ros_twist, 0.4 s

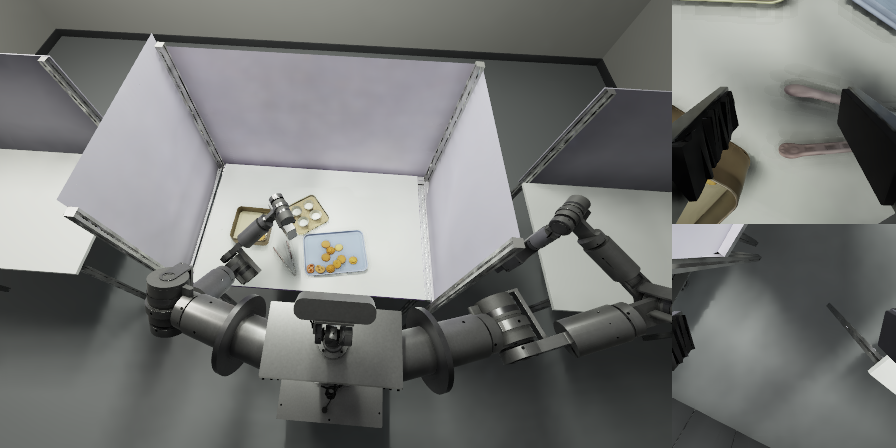R 291 -608 371, 1 0 -100, 64 -77 1, 96. L 473 264 97, 0 0 -100, -79 -61 0, 51. Camera -146 -4 1428, 46 2 -89, 7 -100 1

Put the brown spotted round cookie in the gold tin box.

right_twist: {linear: {x: 0.000, y: 0.000, z: 0.000}, angular: {x: 0.00, y: 0.00, z: 0.00}}
right_gripper: {position: 0.096}
left_twist: {linear: {x: -0.106, y: -0.262, z: -0.020}, angular: {x: 0.01, y: -0.01, z: -0.20}}
left_gripper: {position: 0.052}
